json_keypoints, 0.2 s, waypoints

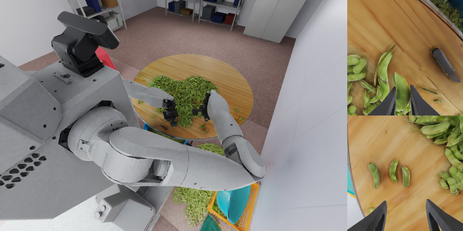R 559 -261 100, -2 1 -100, 71 70 -1, 50. L 432 -46 42, -1 0 -100, -74 68 1, 17. Camera -49 -379 906, 50 32 -80, 54 -84 0
{"right": {"points": [561.0, -262.3, 219.8, 534.0, -285.8, 100.1, 583.5, -236.8, 99.6]}, "left": {"points": [433.4, -46.1, 162.2, 418.1, -33.2, 42.4, 445.5, -58.4, 42.0]}}

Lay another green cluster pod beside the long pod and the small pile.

{"right": {"points": [560.9, -262.3, 219.7, 533.8, -286.1, 100.0, 583.6, -236.7, 99.5]}, "left": {"points": [439.2, -42.5, 189.3, 426.6, -30.8, 69.3, 452.2, -53.8, 69.3]}}
